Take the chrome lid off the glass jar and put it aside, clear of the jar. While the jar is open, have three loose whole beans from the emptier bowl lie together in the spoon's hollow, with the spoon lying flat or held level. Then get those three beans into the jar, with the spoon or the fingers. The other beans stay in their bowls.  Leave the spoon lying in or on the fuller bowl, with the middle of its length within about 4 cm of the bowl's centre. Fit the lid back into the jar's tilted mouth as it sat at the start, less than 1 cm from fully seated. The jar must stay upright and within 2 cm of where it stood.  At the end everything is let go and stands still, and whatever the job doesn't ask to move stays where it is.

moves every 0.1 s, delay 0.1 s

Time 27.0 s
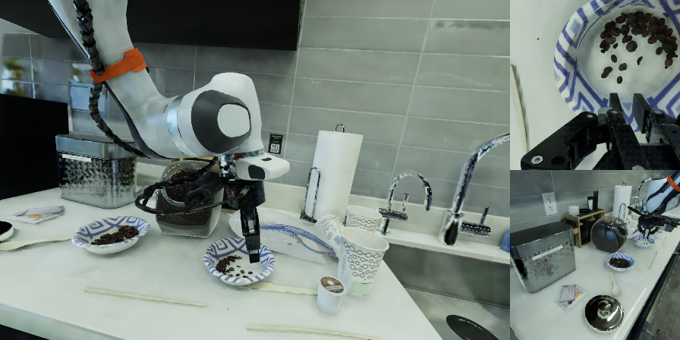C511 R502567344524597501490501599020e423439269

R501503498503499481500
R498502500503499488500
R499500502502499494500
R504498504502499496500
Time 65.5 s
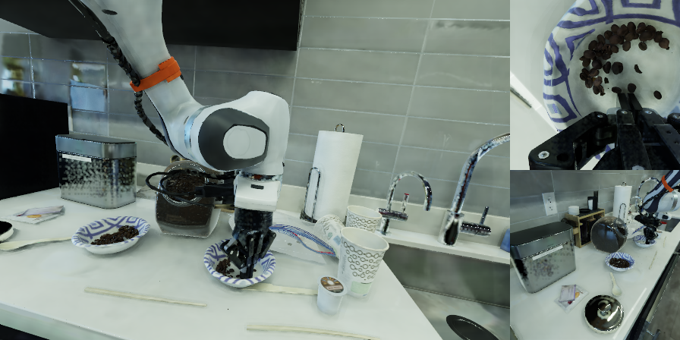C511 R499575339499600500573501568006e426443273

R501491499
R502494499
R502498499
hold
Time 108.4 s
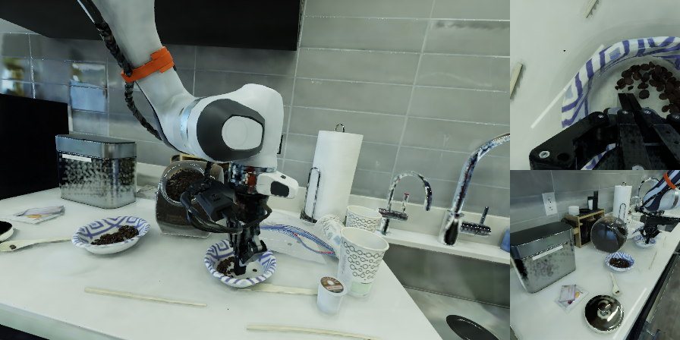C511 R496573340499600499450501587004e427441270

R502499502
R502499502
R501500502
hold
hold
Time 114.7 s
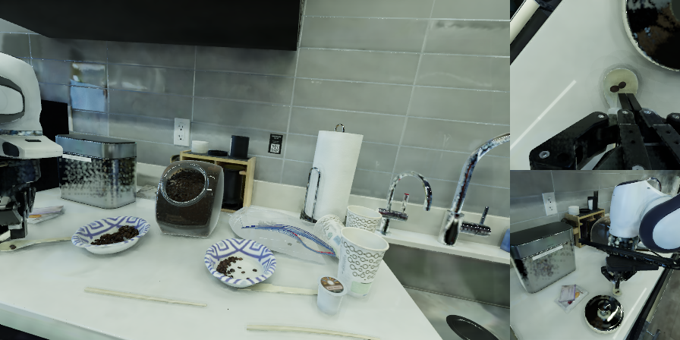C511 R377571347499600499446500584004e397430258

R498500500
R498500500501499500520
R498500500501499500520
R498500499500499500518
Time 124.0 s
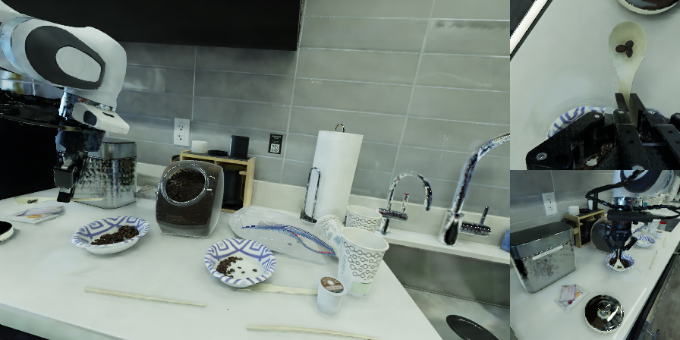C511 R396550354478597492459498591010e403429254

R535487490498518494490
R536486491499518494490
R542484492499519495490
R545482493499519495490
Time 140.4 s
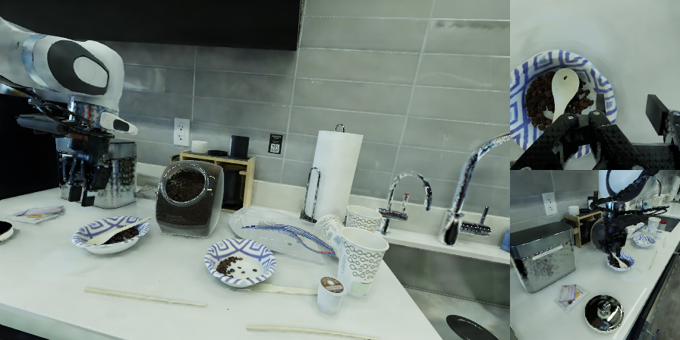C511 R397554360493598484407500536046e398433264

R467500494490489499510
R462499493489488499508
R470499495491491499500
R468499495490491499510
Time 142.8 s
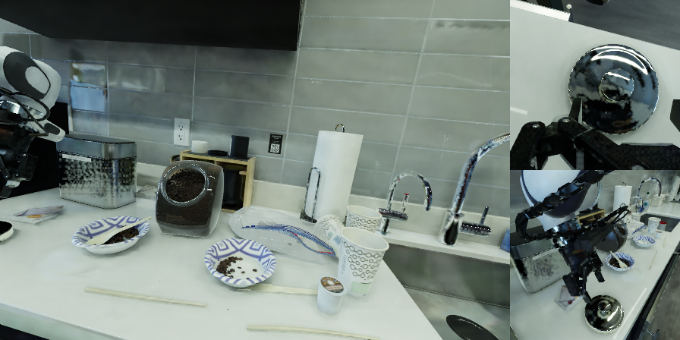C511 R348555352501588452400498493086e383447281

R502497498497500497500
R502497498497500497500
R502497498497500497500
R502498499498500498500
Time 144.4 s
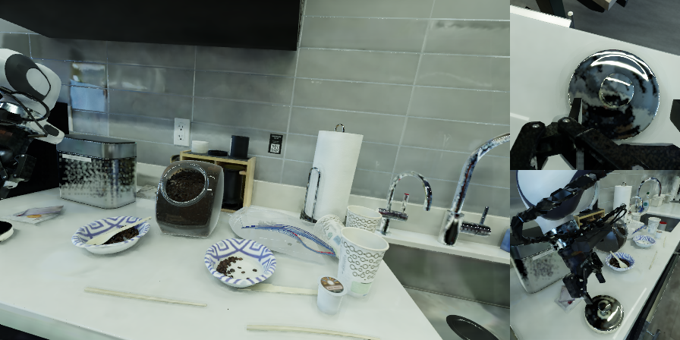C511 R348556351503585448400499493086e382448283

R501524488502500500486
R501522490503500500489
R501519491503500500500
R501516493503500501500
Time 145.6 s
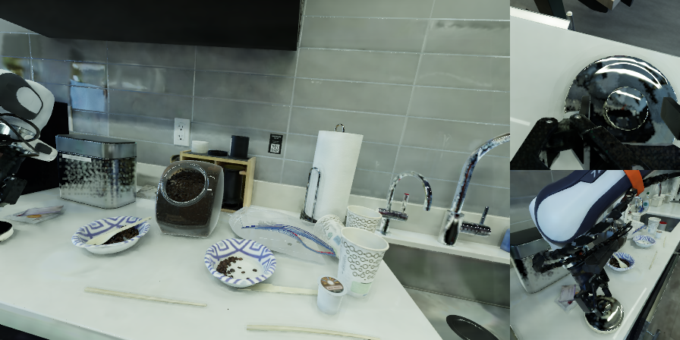C511 R349567345504585447400501493072e381448282

R499503498503500501500
R499503498503500501460
R500502497502500501460
R500500497501500501460
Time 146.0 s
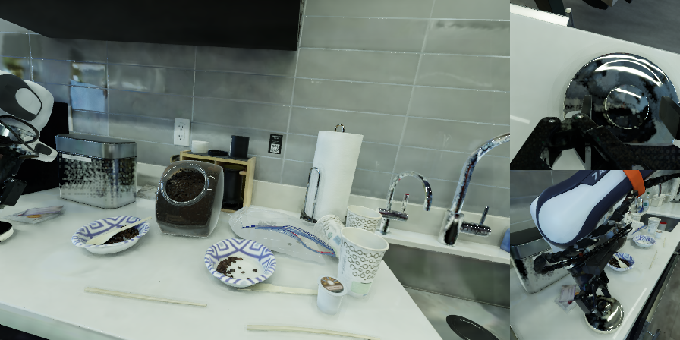C511 R349568345504586449400500493064e381448282

R500498497501500501460
R500497498501500501460
R499498499500500501460
R500498500500500501460
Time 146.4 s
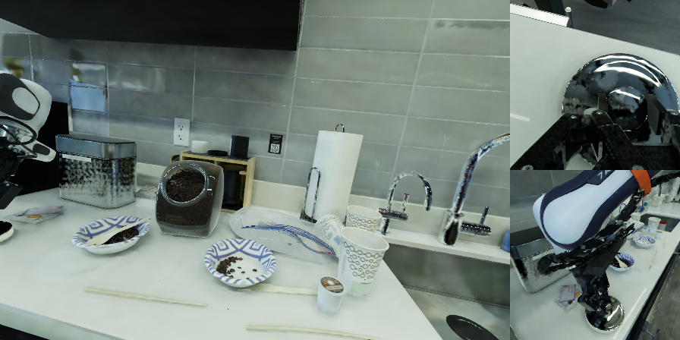C511 R349568344504586450400500493042e381447281

R500499501500500500460
hold
hold
hold
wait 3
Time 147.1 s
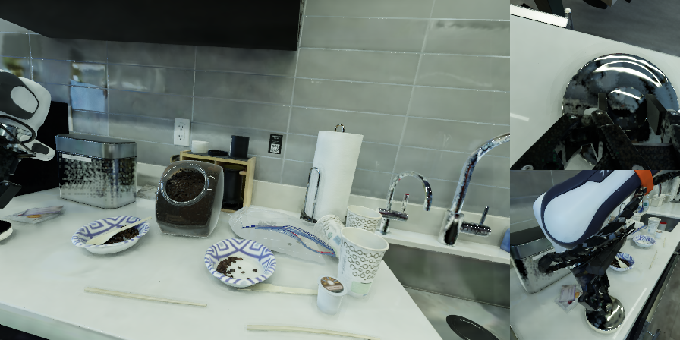C511 R349567344503587450400500493042e381446281

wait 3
R500487501
R500474501
R514458503504500500490
R529446504508501500490
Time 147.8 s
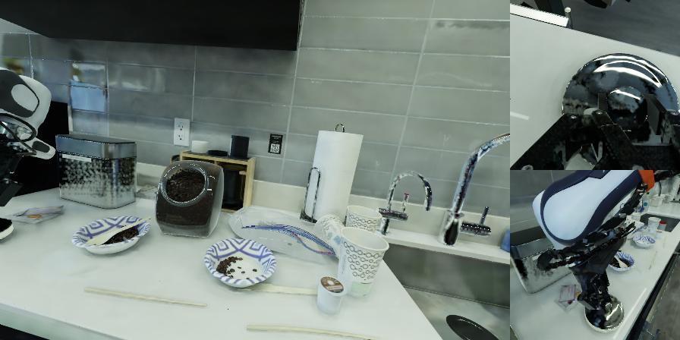C511 R349565345503587451400500493042e382445279

R542450503511502500490
R550460499511502500490
R552473497512501501490
R538487495509500501490
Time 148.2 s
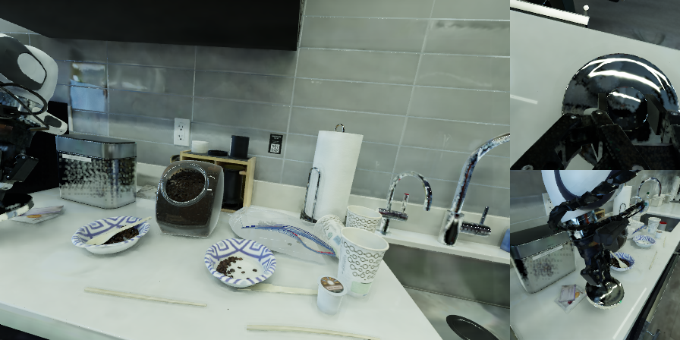C511 R359551349503592460400501495042e388438271

R537491495510499501490
R538491498511499501490
R543489500512499501490
R534490499509499502490
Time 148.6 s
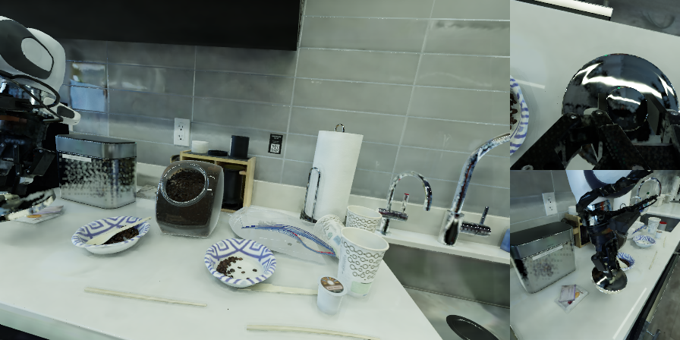C511 R370548350503595470400502497042e393433263

R536488499510499502490
R538487500511498502490
R544486501513498501490
R535488499510498501490
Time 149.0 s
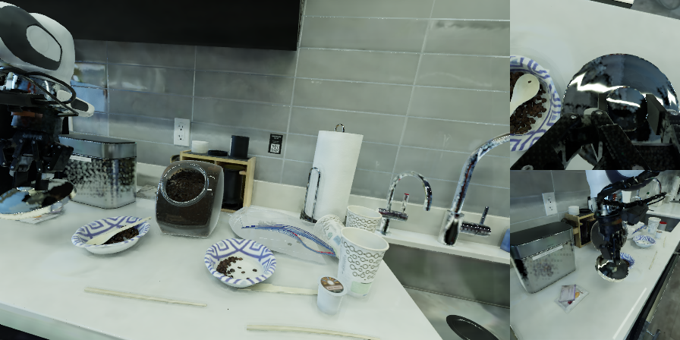C511 R381545352502598480400502499042e397430256

R536487499510499502490
R537487500511499502490
R543486502513498502490
R534489500510498501490
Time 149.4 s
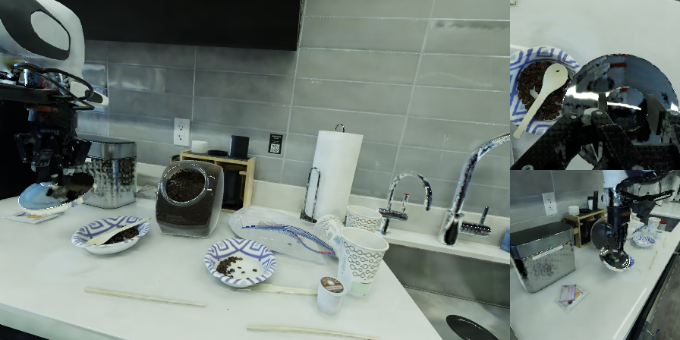C511 R392541353502600490400502500042e400427249

R536488500510498501490
R537487501511498501490
R543486503513498501490
R534489501510498501490
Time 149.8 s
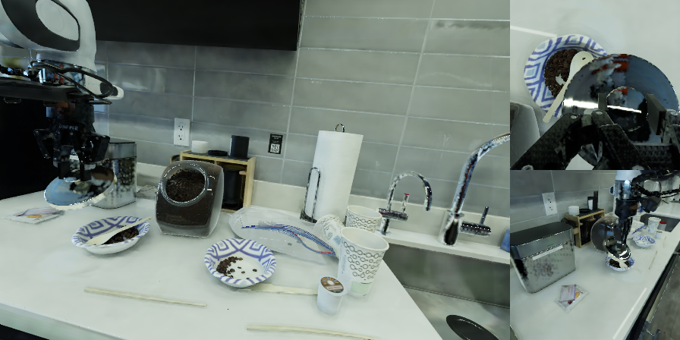C511 R403537355502600501400502501042e403426243

R536489500510499501490
R537488502511499501490
R543486504513499501490
R534489502510498501490
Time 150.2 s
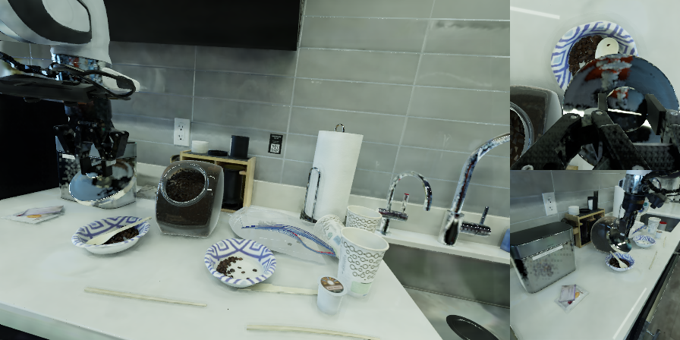C511 R414534356502599512400501502042e405425238

R536488501510498500490
R537487502511498500490
R542486504513499500490
R534490502510499501490
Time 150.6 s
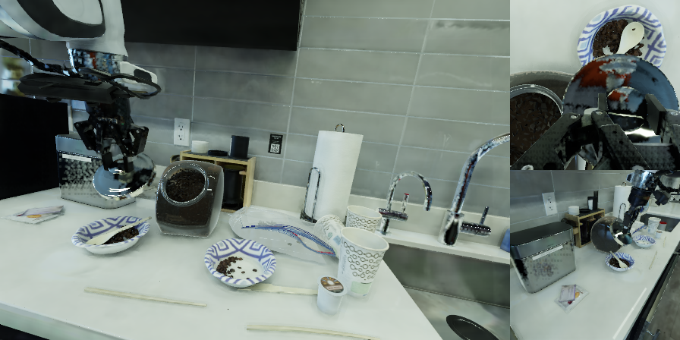C511 R425530358502598522400501503042e407425233

R535489502510499501490
R536488503511498502490
R540486506513499502490
R532489504511499502490
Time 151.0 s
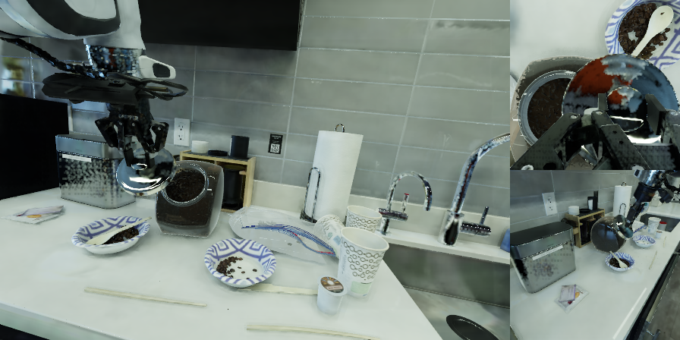C511 R436527360503595532400502504042e409425231

R533490503511499502490
R530491504511499502490
R531492505511499502490
R529493505511499502490
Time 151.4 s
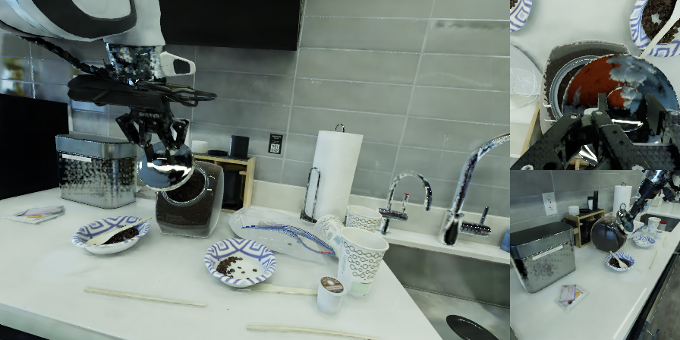C511 R446524361503591541400501505042e410425229

R521494504509499501490
R512502504507498501490
R504507505505498501490
R501511505504498501490
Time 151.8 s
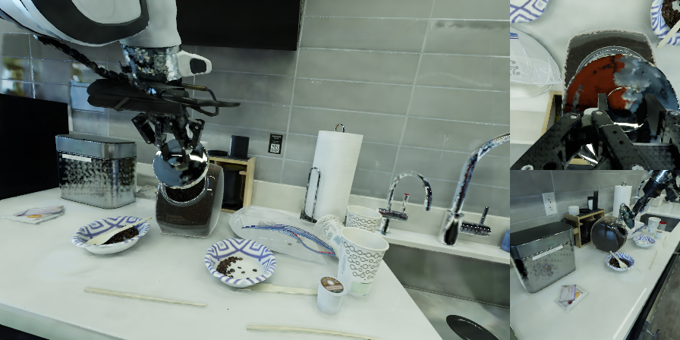C511 R453522361504588548400501506042e411425229

R501512505503498501490
R503512506503499501490
R504512506503499500490
R505512507503499500490
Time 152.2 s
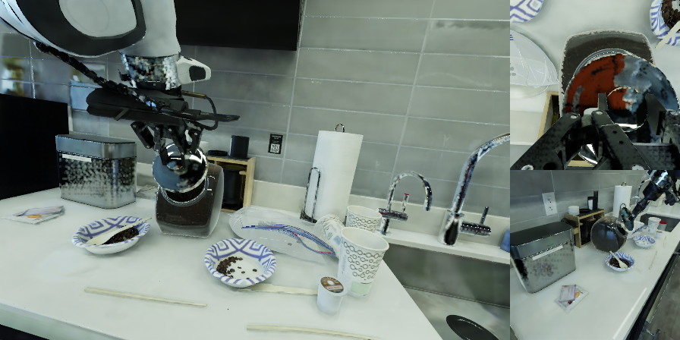C511 R453525362502587549400500506042e412425230

R505511506503499500490
R505508505
R504505505
R504503504
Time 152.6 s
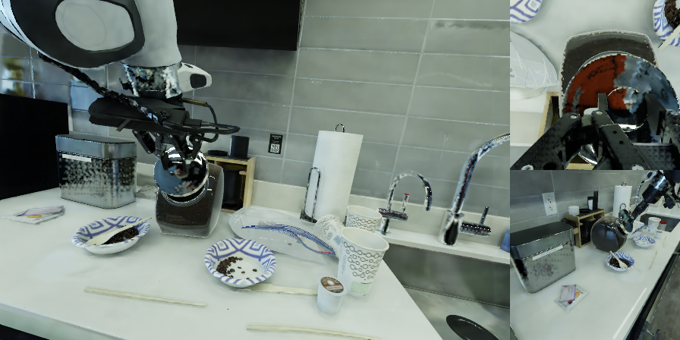C511 R453527362502586551400499506042e412426231

R503502504
R503502503
R502501503
R501500502
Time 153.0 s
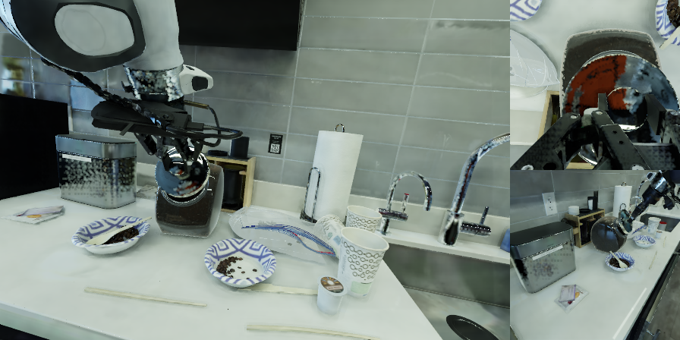C511 R454528363502586552400499505042e413426232

R501499502
R501499502
R501499501
R501499501
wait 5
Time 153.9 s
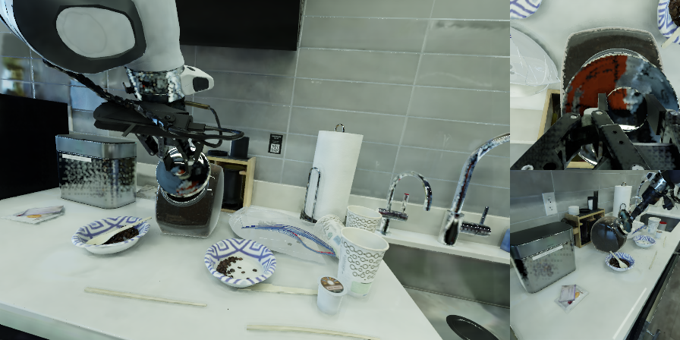C511 R454528363502585552400500505042e413426233

hold
R500504501
R500508503
R500512505
R500514506500501499490
R500511505
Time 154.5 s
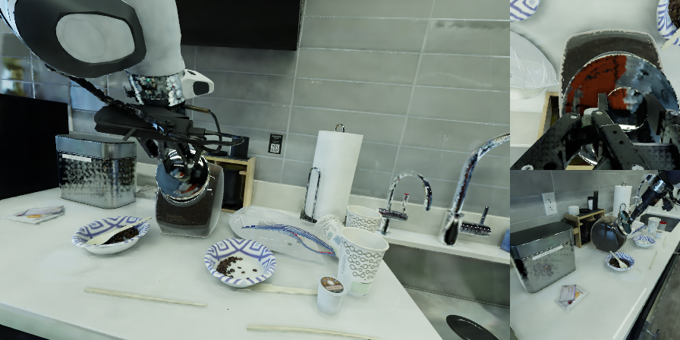C511 R454530364501585552400499505042e412426234

R501508503
R501505501
R501503500
R501502499
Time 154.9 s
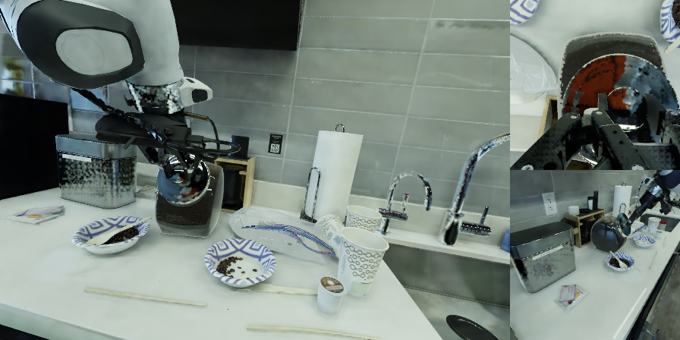C511 R454533364503586551400500506042e412426237

R500503498
R500504497
R499506495
R499507494
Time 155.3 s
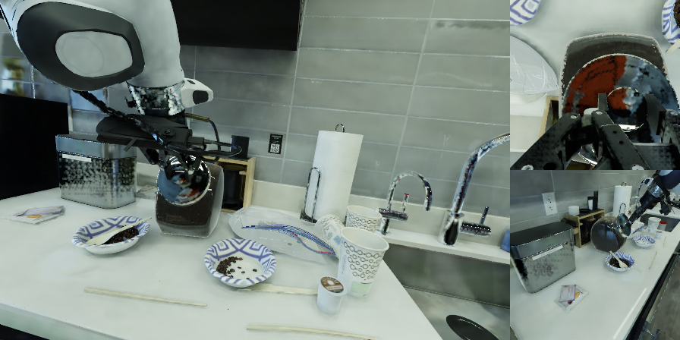C511 R454533364503586552400500506042e412426238

R498507493
R498506494
R498505494
R499504494
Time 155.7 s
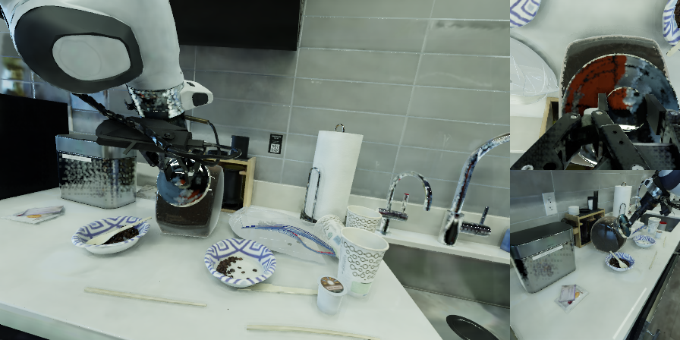C511 R454534364503586552400500506042e412426238

R499504494
R499504494
R499504494
R499503494
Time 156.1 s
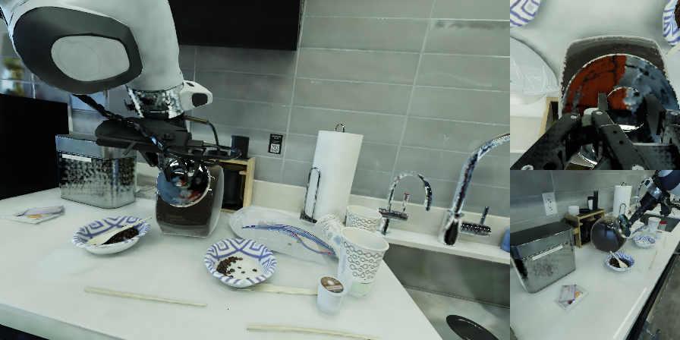C511 R454534364503585552400500506042e412426238

R499503494
R500502495
R500501495
R501501496
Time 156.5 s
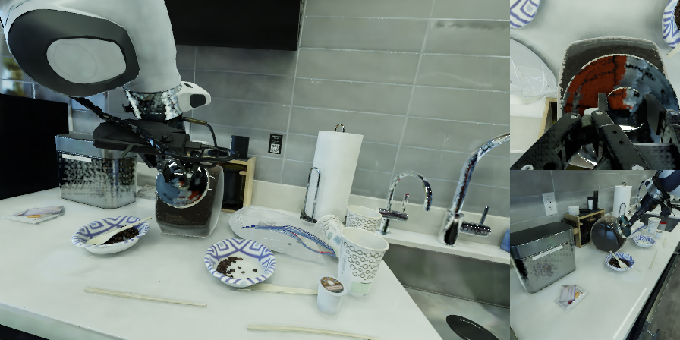C511 R454535364503585552400500506042e412426238

R501501496
R501502498497499501490
R501503500495499501490
R501504503492499501490
R501504505489499501490
R502504507487500501490
R502505509485500501490
R502505511485501501490
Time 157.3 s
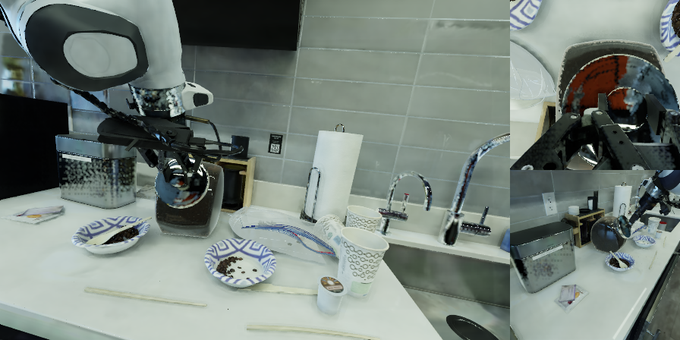C511 R454535364501588547400500503042e412426239

R501505512486501501490
R501505511488502500490
R501504511490502499490
R501503508492502499490
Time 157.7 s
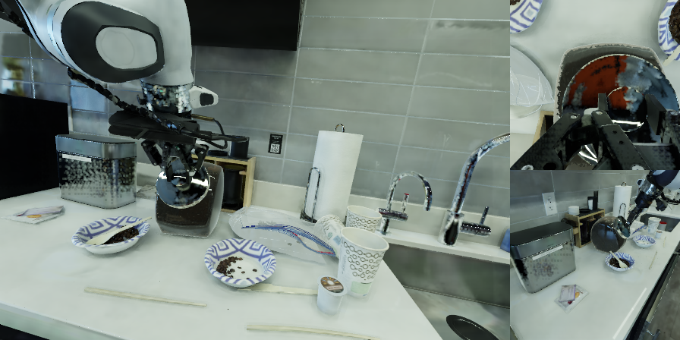C511 R454535366500592540400499503042e411427243

R501503506493502499490
R501503505495502499490
R501502504495502499490
R501502504495502499490
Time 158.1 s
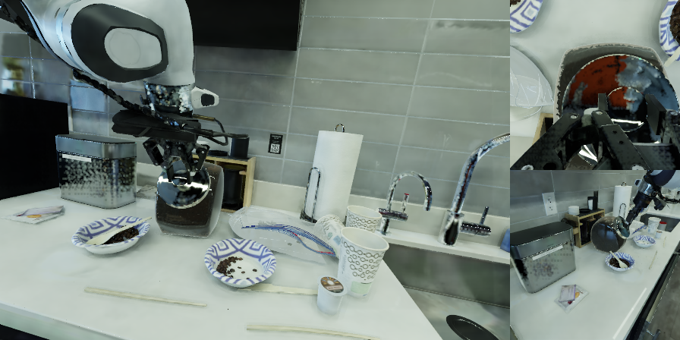C511 R454536367500593538400499503042e410427245

R501502504495502499490
R501502504496502500490
R501502503497502500490
R501502501
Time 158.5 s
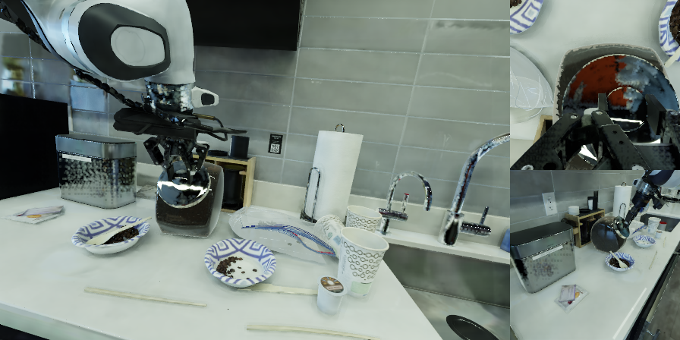C511 R454536368501594535400499504042e410427247

hold
hold
hold
hold
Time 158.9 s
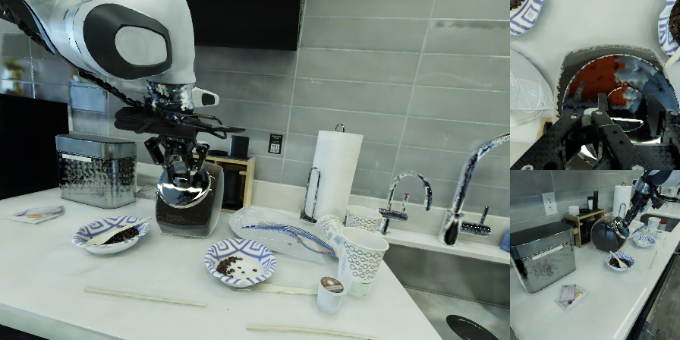C511 R454536368501594533400499505042e410427248

R501501500501500500524
R501501500501500500524
R501501500501500500524
R501500501501500500517
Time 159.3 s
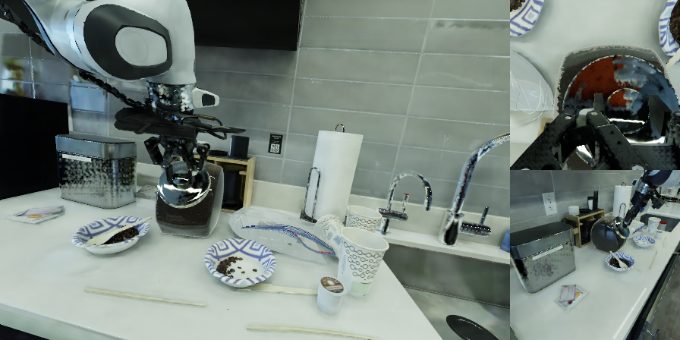C511 R454536367501594533400499505054e410428248

R499497502502499500507
R499496502
R499496502
R498497501
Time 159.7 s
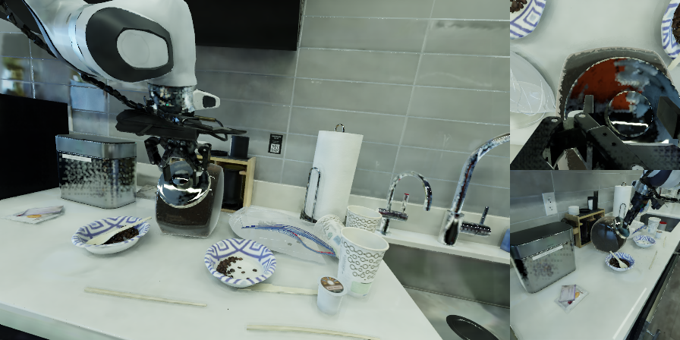C511 R455537368502595532400500505066e409428249

R498497500
R497498500
R497498499
R497499499
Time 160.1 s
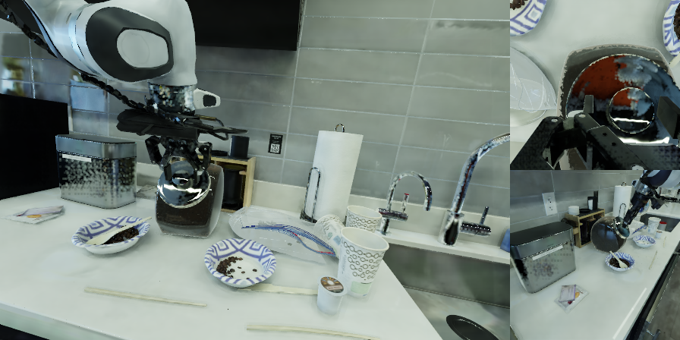C511 R455536368502594533400500505066e410428248

R497491495
R497482493
R497467488499500501505
R497456483498500501505
